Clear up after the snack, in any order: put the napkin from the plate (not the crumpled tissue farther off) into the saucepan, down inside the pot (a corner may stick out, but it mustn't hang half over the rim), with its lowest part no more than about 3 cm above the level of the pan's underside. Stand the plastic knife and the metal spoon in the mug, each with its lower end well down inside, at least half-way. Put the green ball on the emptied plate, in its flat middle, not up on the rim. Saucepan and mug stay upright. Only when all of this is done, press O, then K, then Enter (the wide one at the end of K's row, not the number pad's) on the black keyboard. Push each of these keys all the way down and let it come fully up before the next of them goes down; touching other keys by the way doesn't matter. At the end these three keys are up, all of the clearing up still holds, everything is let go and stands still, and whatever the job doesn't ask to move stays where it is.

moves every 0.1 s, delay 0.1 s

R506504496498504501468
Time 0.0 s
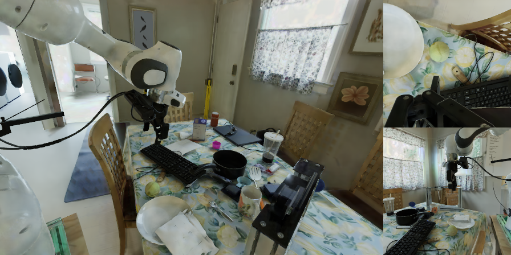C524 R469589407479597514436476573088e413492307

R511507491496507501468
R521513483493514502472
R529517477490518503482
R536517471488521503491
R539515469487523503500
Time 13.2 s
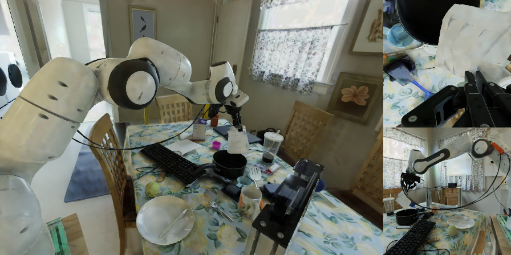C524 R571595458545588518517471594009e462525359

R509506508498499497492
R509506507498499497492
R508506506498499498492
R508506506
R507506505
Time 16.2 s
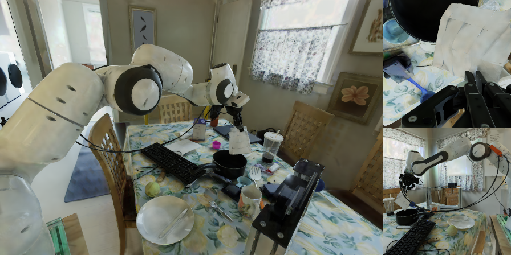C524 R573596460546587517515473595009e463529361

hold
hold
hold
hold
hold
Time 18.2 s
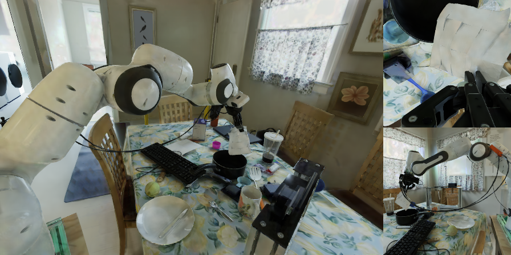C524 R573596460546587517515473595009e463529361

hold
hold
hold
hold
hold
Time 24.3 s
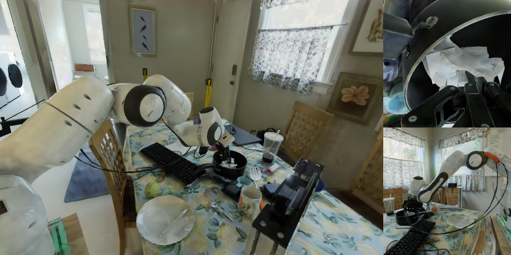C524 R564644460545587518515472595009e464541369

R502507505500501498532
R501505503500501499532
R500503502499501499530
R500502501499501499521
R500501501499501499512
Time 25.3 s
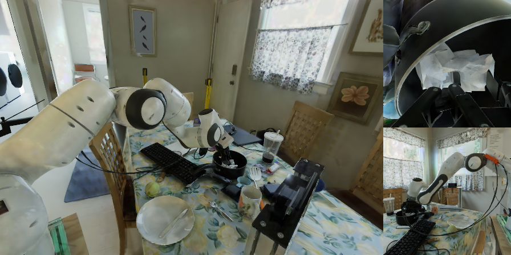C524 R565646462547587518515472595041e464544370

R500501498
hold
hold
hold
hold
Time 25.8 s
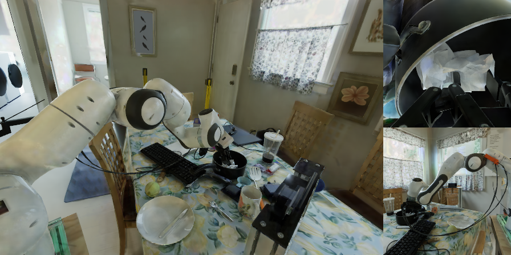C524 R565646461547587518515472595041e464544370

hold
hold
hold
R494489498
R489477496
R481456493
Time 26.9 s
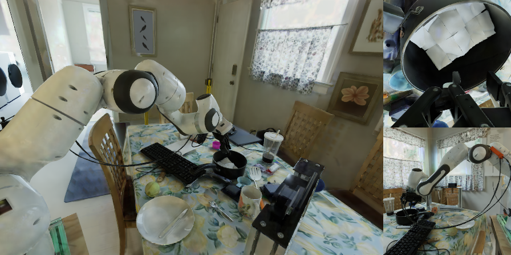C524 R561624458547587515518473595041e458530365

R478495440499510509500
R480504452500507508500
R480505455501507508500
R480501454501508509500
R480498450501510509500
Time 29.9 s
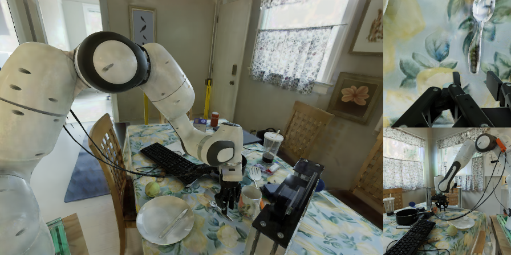C524 R549651381508599485574504567041e460515347

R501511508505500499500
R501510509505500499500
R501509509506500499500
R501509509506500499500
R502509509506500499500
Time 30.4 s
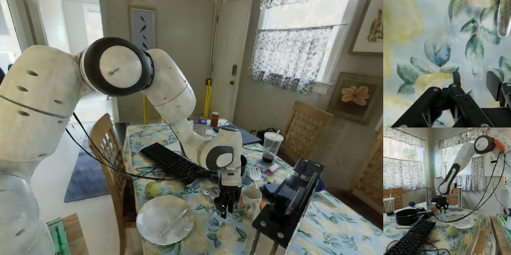C524 R549655381508599485574504567041e461516349

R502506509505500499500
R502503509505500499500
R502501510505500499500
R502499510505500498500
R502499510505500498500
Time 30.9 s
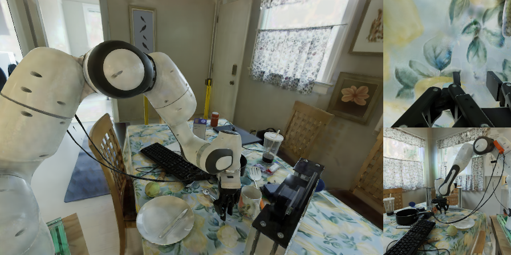C524 R549657381508599486574503567041e462517349

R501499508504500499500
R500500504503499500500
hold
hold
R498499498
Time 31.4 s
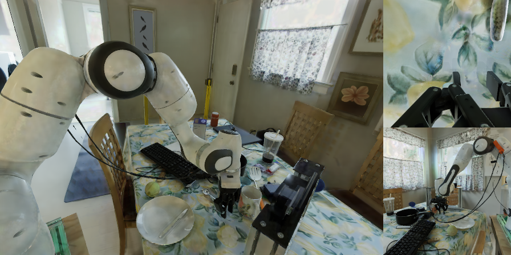C524 R550657384509599489574500567041e463518349

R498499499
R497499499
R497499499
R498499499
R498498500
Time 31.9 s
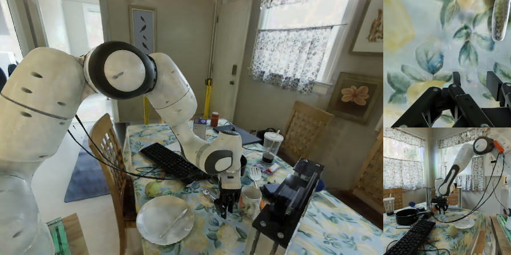C524 R549657383509599489574500568041e463517349

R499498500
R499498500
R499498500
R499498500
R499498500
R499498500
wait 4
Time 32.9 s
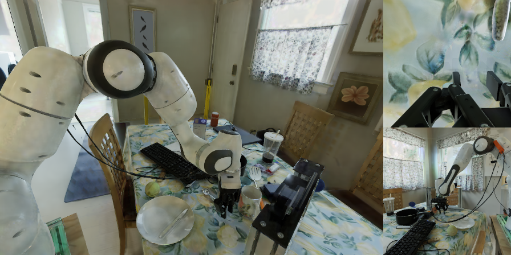C524 R549656384509599490574500568041e462517348

hold
R498493503501500501500
R497485506502500502500
R492486520506499506500
R486489530509499510500
R487494528508499510500
R491497527508498510500
R494499524507498509500
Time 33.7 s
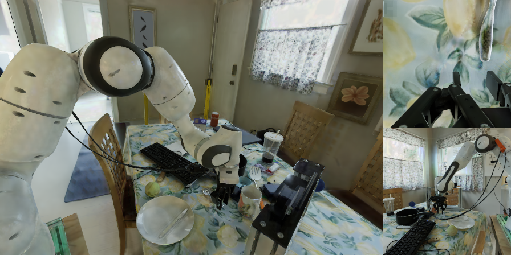C524 R544653394501600501573499569041e462515346

R495500523507499509500
R497501521506499508500
R500502517504499507500
R502506513503499506500
R504510510502500505500
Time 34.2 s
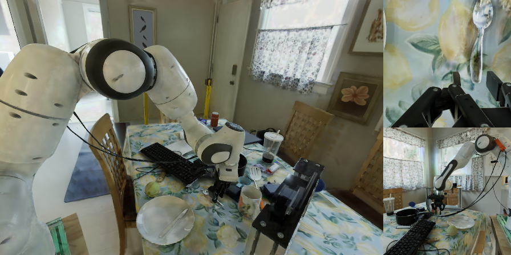C524 R541651400495600508572498570041e463516345

R505514508501500504500
R505517507501500504500
R506517507501500504500
R506517507501500504500
R508513506
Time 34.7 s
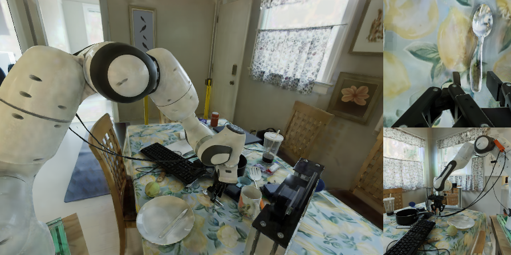C524 R539654401492599510571499570041e464517345

R508511505
R508508504
R508507504
R508507503
R507507503
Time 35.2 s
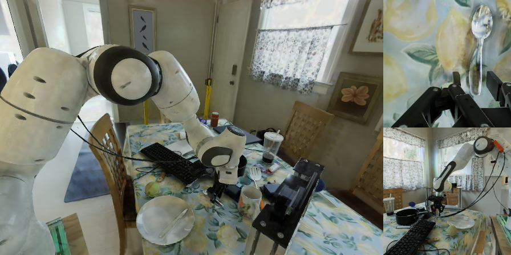C524 R540655402492599510571499570041e466518346

R507507502
R506505502
R503503502
R501500502
R499499501
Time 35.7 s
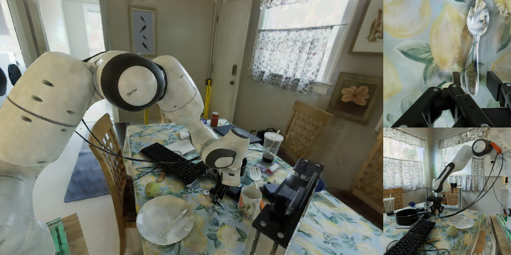C524 R542657403490599510572501570041e468520346

R498498500
R498498499
R498498499
R498498498
R498498498
R498498498
R498498498
R498498499
R498498499
R498498498
R498498498
R498499498
R498499498
hold
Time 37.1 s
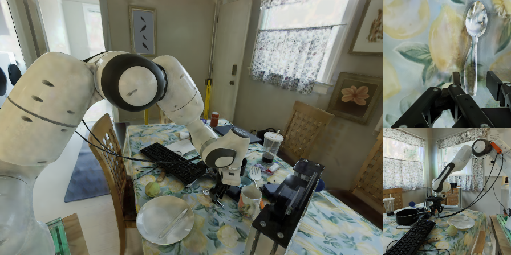C524 R541657403490599510571500570041e468520346

hold
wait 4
R503502503
R504504504500499499500
R506505506
R506507505
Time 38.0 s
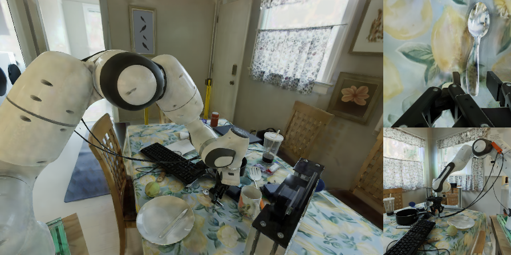C524 R541657403489599510571501570041e468520346

R506509505
R507511504
R507513504
R507514504
R508515504
R508515505
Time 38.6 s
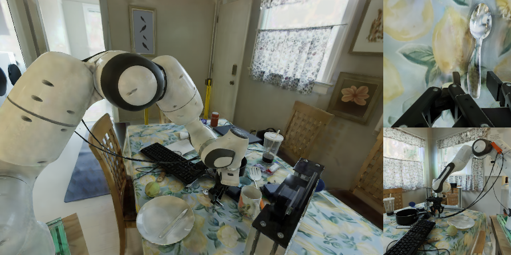C524 R540658402489599509571501570041e468521347

R509515506
R510515506
R510515507
R510515507
R510515507
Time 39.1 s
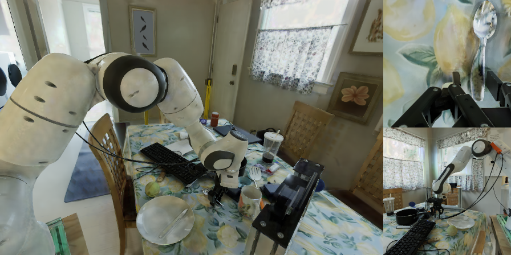C524 R540660402489599509571502570041e468521347

R511515508
R511515508
R511517508
R500500500500500500500
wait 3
R500500500500500500460
R500499500500500500460
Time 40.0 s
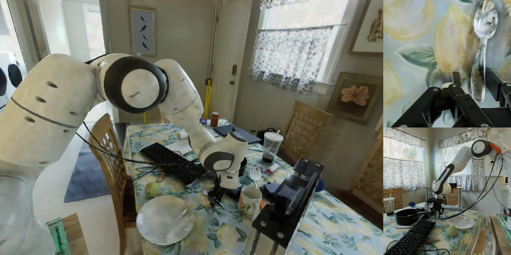C524 R540660402489599509571502570037e468522347

R500500500500500500464
R499500499500500500473
R499500499500500500482
R499500499500500500483
R500500500500500500483
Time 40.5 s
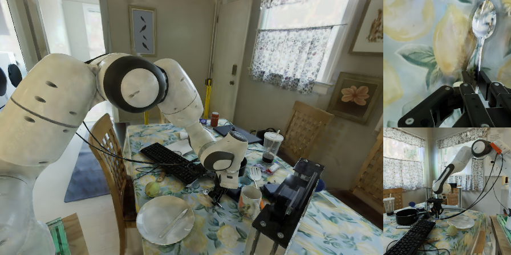C524 R540660402489599509572502570018e467520347

R500500500
hold
R500488500
R500475500
R503454499497497495490
R506437498494495490490
R508432496490492484490
R508434495488491481490
R507440494487491479490
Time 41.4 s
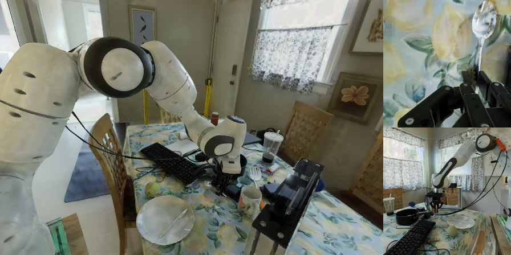C524 R543641402501600503566497575018e459513345

R509445493487491478490
R513449492487491477490
R517452493488491476490
R523456494489490475490
R527460495489490475490
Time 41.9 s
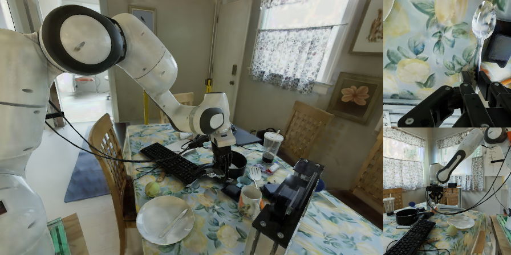C524 R547622399528595487554495584018e448505342

R532467495490489475490
R537473495490489475490
R543482495490488476490
R548488495490488476490
R538494500493491482490
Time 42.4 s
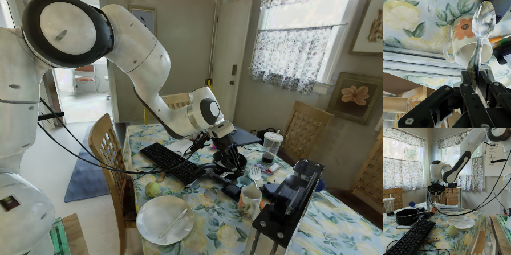C524 R560612394556580479541495591018e444503342

R540497502493491482490
R541497505493490482490
R539496507494491484490
R543489508492490482490
R548482508491489479490
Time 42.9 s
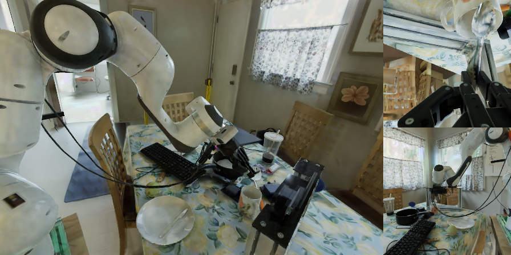C524 R572609388572565477532498595018e445505345

R542486511492490481490
R533494514495491486490
R524502517497493490490
R520505518497493492490
R517505517498494493490
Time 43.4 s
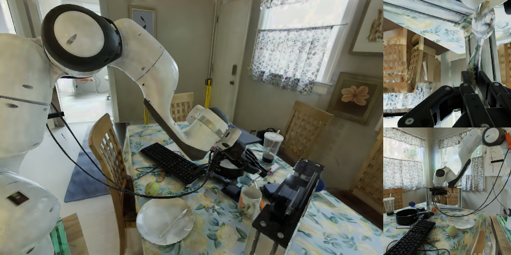C524 R579607387581554477527501596018e446508349

R515504517499494495490
R513502517500495496490
R512501517500495496490
R511500517500495497490
R511500517500495497490
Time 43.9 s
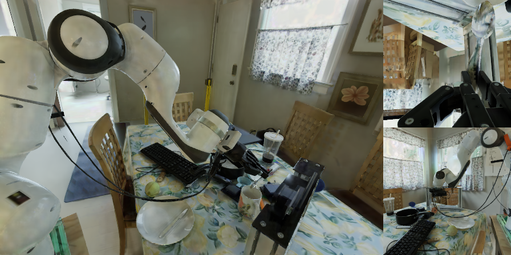C524 R581608388583552478525501597018e447509351

R509501514500497497490
R507502509
R504502504
R502501501
hold
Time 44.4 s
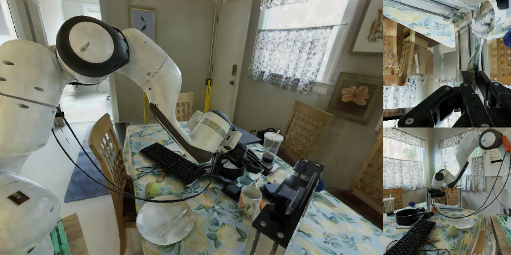C524 R583609392585549480522501597018e448511353

R499498498
R499498498
R498499498
R498499499
R498499499
R498499499
R498499499
R498499499
R498499499
R498500499
R498500499
R497501499
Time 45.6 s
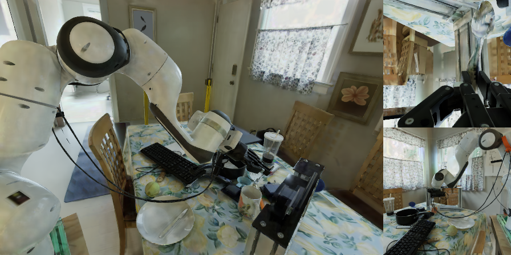C524 R584608391585549480523500597018e448512354

R497502499
R497502499
R498502499
R498501499
hold
hold
